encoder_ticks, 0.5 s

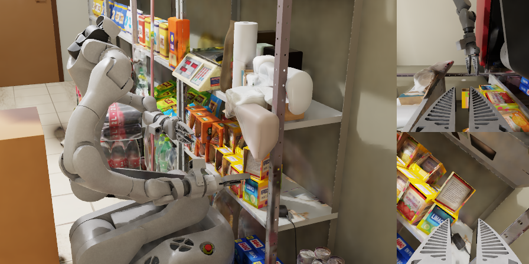R joints -120 -34 -3 -114 -17 12 -22, 428 -246 155, 98 15 -11, 19 -75 63, 58. L joints 79 57 16 -91 79 -58 48, 346 73 220, 22 -98 0, 1 0 -100, 30. Camera -303 -1646 915, 35 87 -34, 93 -37 0
687,1662,2009,746,1851,2182,1802,58,2950,2695,2235,1014,2949,1384,2592,30

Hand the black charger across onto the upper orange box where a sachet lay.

728,1751,1992,744,2019,2106,1846,66,2950,2695,2235,1014,2949,1384,2592,30
